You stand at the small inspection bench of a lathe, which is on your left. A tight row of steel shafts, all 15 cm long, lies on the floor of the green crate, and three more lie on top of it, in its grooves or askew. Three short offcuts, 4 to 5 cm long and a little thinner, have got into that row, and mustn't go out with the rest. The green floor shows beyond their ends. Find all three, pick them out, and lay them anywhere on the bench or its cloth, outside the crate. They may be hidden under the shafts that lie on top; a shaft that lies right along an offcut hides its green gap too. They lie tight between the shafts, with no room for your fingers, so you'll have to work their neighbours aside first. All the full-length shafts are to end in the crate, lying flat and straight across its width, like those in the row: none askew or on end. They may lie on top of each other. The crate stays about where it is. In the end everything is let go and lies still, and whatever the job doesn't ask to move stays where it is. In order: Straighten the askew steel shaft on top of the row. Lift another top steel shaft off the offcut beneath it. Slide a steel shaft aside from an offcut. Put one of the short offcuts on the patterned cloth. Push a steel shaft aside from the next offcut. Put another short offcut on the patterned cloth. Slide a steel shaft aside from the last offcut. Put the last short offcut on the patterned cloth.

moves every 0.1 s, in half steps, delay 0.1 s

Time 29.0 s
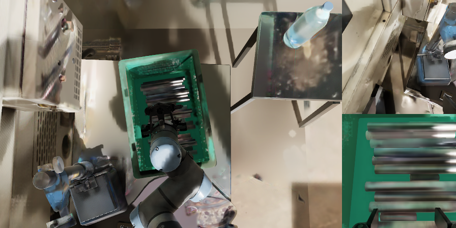C584 R491751272495593535599500514077 L408652162485588544594500533088

R499512497
R501506491
R502502485
R504500479
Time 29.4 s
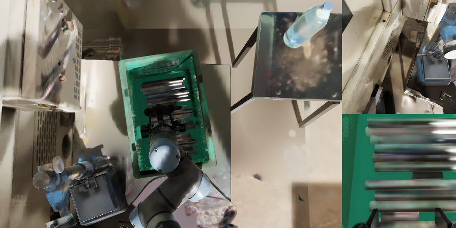C584 R491753271495593535599500514077 L408652162485588544594500533088

R504496474
R502496478
R502496485
R501498491
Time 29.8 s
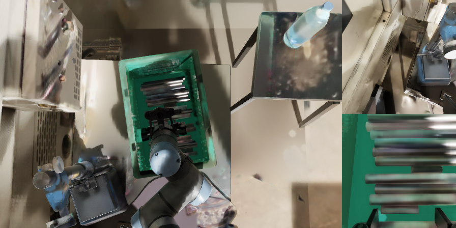C584 R491753269495593536599500514077 L408652162485588544594500533088

R499500497
R498500503
R500502504500500500460
R500502504500500500460
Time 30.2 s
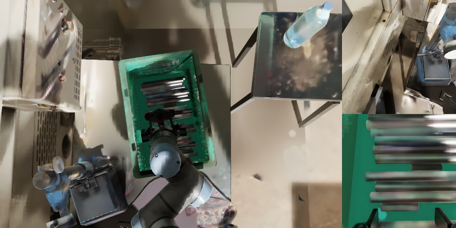C584 R491753268495593536599500514077 L408652162485588544594500533088

R500502504500500500460
hold
R499498502499500502460
R499494502499500502463
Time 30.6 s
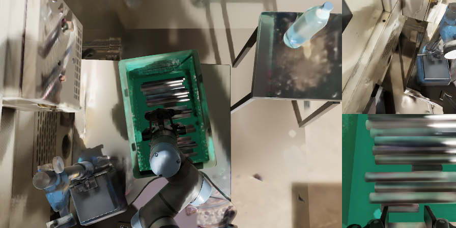C584 R491753269495593535599500514046 L408652162485588544594500533088

R499484502500500500474
R500474500500500500475
R504466500500500500475
R511460502
